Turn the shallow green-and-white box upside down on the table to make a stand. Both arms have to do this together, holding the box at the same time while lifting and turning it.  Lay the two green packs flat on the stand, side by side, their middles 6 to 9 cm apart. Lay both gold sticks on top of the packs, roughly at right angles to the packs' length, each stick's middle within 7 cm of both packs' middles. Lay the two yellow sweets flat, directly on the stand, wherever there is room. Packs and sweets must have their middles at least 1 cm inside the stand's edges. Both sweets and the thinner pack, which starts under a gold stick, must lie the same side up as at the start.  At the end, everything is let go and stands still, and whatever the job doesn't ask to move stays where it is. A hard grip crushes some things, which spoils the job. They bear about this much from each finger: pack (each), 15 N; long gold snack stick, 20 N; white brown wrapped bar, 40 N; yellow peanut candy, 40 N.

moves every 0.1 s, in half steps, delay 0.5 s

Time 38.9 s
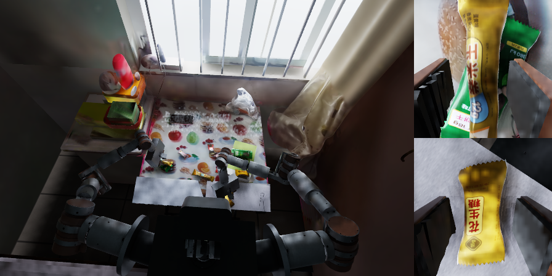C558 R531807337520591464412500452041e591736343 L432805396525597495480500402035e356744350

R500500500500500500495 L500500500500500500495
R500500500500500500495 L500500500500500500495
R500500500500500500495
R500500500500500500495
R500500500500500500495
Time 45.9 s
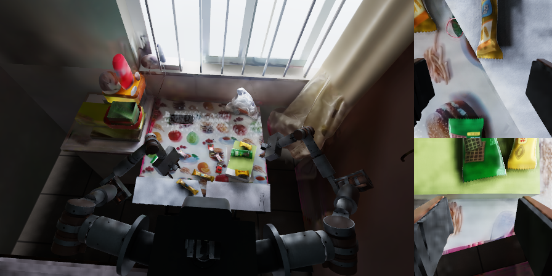C558 R585785399459590514532499595045e655735325 L452789374532592477444499417063e376756345

R534498467 L432516559495498490500e493476519
R515498485 L453512542495498492500e501484516
R506502496 L474506526496498496500
L487502513
L496500504
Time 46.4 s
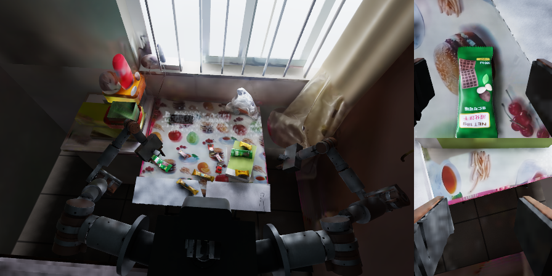C558 R604781380460590515532499595045e676727307 L428791394543585471445499416063e363748349

hold
hold
hold
L504512498
L508524493500498500500
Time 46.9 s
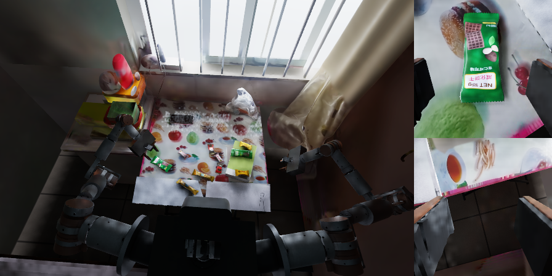C558 R608781377460591514533500594045e680723303 L419794402547582468446499416063e363744352

L515542489500498500495
L519558485500498500495
L517554483500498500495
L513542487498498500495
L509528491
L506516496
L502508498500500500495
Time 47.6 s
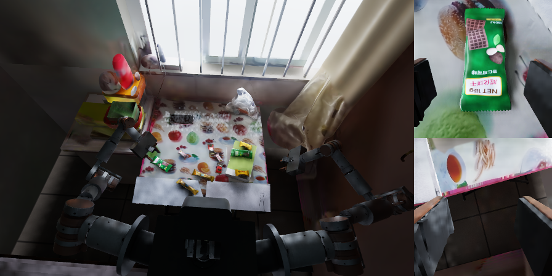C558 R608781377460591514533500594045e680723303 L422800401548582470447500415060e363746350

L500502498500500500495
L500500500500500500495
L500500500500500500495
L500500500500500500495
L500500500500500500495
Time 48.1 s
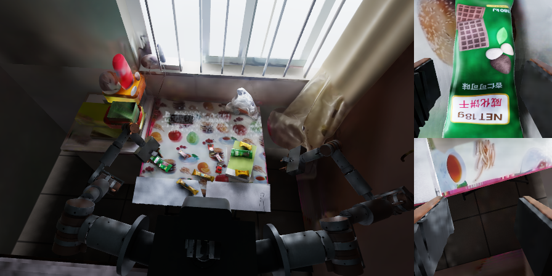C558 R608781377460591514533500594045e680723303 L424808399549582470448499414053e365750348

hold
hold
hold
hold
L500486500500500500495
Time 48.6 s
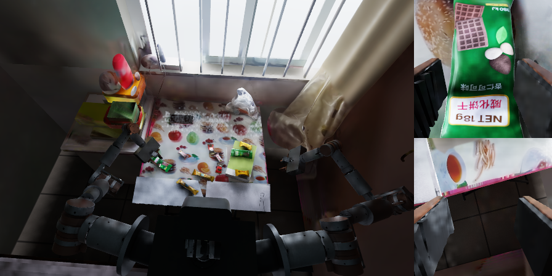C558 R608781377460591514533500594045e680723303 L424808399548582470448499414045e365750348

L500472500500500500495
L500458502500500500495
L500448500500500500508
L500470502e504500502
L500492502e508504497
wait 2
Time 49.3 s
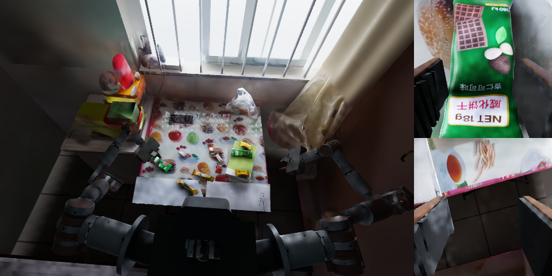C558 R608781377460591514533500594045e680723303 L424805398548582469448499415044e365750348

hold
L514494499
L528486498502498498500
L554472496502496496500
L574464494500494496500
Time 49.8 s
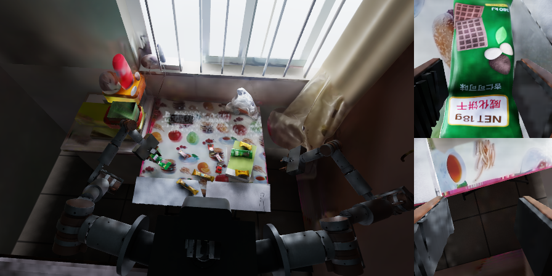C558 R608781377460591514533500594045e680723303 L425799399548582470448499415044e366749348

L600462492502492496500
L616464491502490494500
L621476489502492494500
L625486488502492494500e586518493
L627492488502490494500e591518489
L628498490502490494500
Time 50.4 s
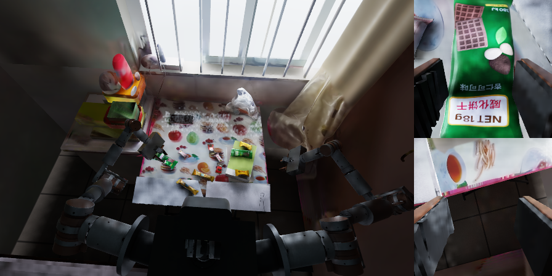C558 R608781377460591514533500594045e680723303 L438793398551581472452500412044e372751349

L627500488500492494500
L629498486500490494500
L629498488502490494500
L625500486502490494500
L627498486502490494500
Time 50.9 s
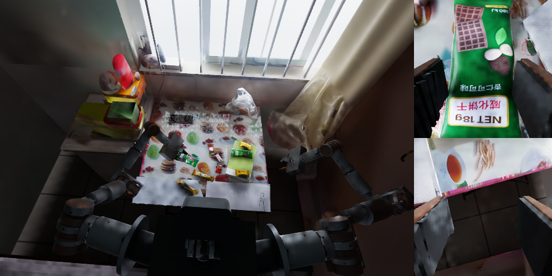C558 R608781377460591514533500594045e680723303 L470789396558579479461504408044e391755347

L625498486500492494500
L629498488500492494500e562470503
L625498488502490494500e557466508
L619506487504492494500
L613512487502492496500
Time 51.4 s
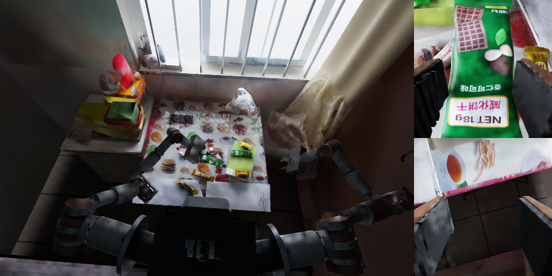C558 R608781377460591514533500594045e680723303 L505789393564576486471507405044e412754345

L583518490500494498500
L565524491500496496500e531462514
L534532493e506474522
L508530499
L502520502
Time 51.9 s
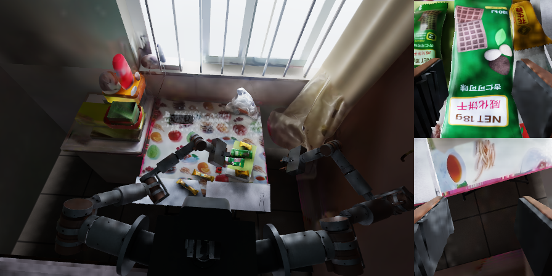C558 R608781377460591514533500594045e680723303 L538790391569572493481509402044e430746344

L500510500
Le489494515
Le489492515
hold
hold
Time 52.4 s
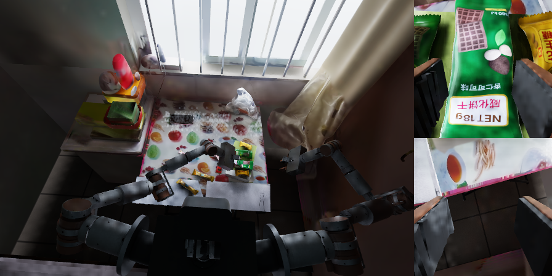C558 R608781377460591514533500594045e680723303 L550797390571570495484509402044e437740346

hold
hold
hold
L500500500500500500514
L500500500500500500511
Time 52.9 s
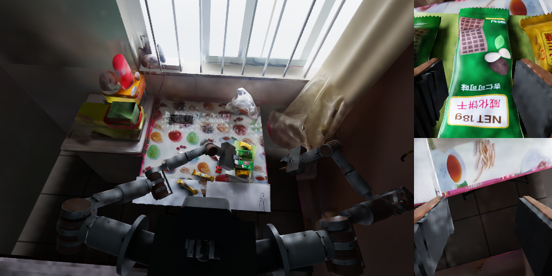C558 R608781377460591514533500594045e680723303 L550797390571570496484510402044e436738347

hold
hold
hold
hold
hold
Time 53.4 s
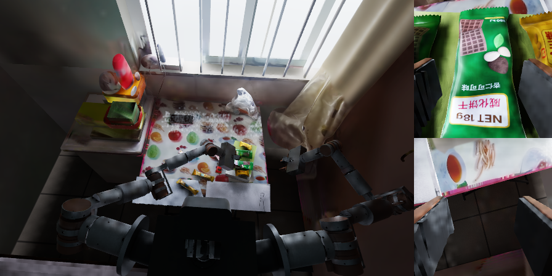C558 R608781377460591514533500594045e680723303 L550797390571570496484510402054e436738347

L500490500
L500480500
R486500499 L492466501500498502500
R470502500500502502500 L482456503500496502500e462496529
R440504503500504504500 L454458508498492504500e439504537
R418508502502504504500 L428466504499490510500
R394508506502504504500 L406474509497486512517
R374510506502506504500 L383488511495482514517
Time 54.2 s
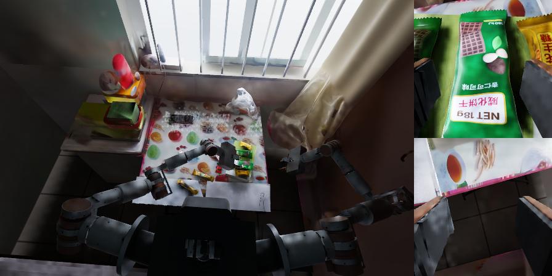C558 R607781377460591514533500594045e679724304 L549795390570571496484509402055e434739348

R372508508504506506500 L379494513495480514500
R370506504502504506500 L375494514495480516500
R371508498502506506500 L375492514497482516500
R371506494502506506500e400558526 L377492512497480514500
R372508482502504504500e397554520 L377494512495480514500
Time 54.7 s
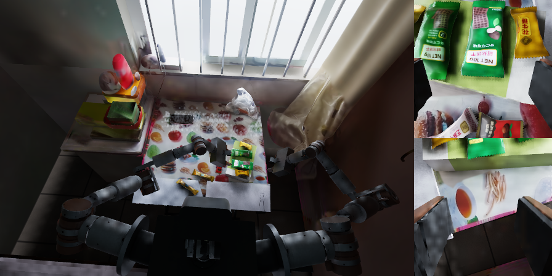C558 R587784378459590517537500593045e669735310 L532785392564576501495506400069e418742354

R376506477502506506500 L379494513493480515500
R375504466502504506500 L389492513495482514500e445510490
R379506461502504504500 L406492509497486510500e457510487
R378504451500506506500 L436496505496490506500
R381502445502506506500 L456498505498492506500
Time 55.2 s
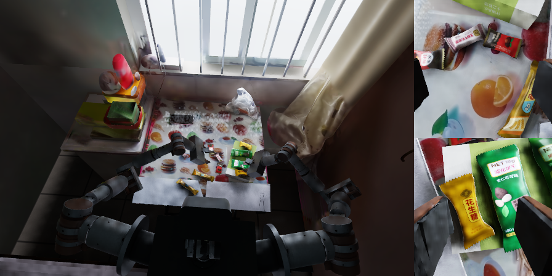C558 R553786377457587522543499590045e644750319 L498783394551585508513502401071e396747356

R383502443502506504500 L480498502
R383502441500506506500 L494500500
R384508449502506506500
R384514455502506504500
R393516462500504504500
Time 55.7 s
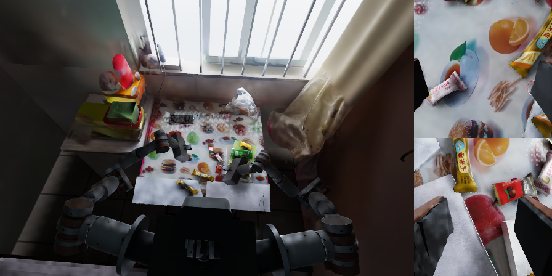C558 R521788368454585527549499587045e618759320 L473781397541591511526500403071e383748355

R406516473500504504500
R434514483
R457508487
R482504495
R496500498
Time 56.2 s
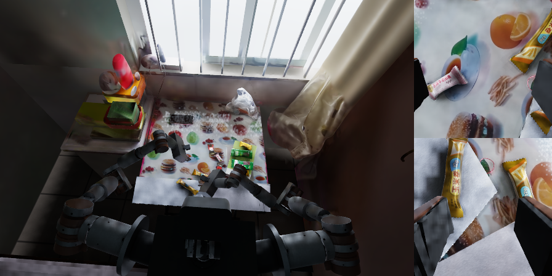C558 R491790355453582532554499584045e593765314 L472781397540591511527500404071e382747355

hold
hold
R496510502
R494518504
R488532507
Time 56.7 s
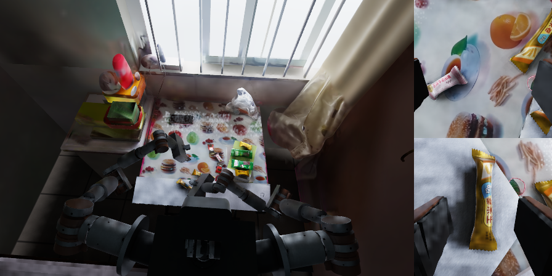C558 R478793352452582532556500583045e582764310 L472781397540591511527500404071e382747355

R485546509
R485548509500502500495
R487544509500502500495
R488534507500500500495e500496506
R492526505500500500495e503496512
R496516504500500500495
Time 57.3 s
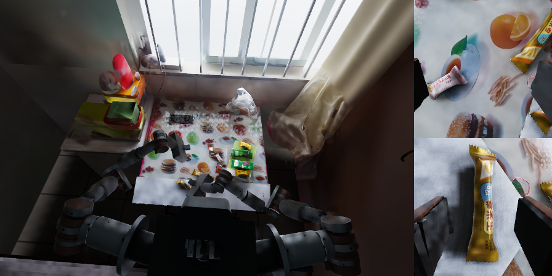C558 R476798354452581533556500583045e581765310 L472781397540591511527500404071e382747355

R498510502500500500495
R498504502500500500495
R500500500500500500495
R500500500500500500495
R500500500500500500495
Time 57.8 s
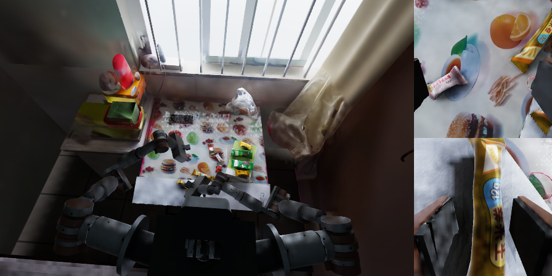C558 R473807355452581533556500583037e581765309 L472781397540591511527500404071e382747355

R500500500500500500495
R500500500500500500495
R500500500500500500495
R500500500500500500495
hold
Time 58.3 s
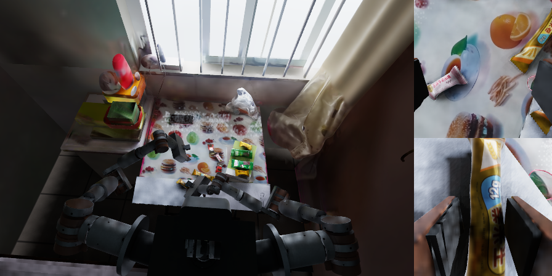C558 R473808355452581533557500582029e581765309 L472781397540591511527500404071e382747355

hold
hold
R500486500500500500495
R500472500500500500508
R498456500
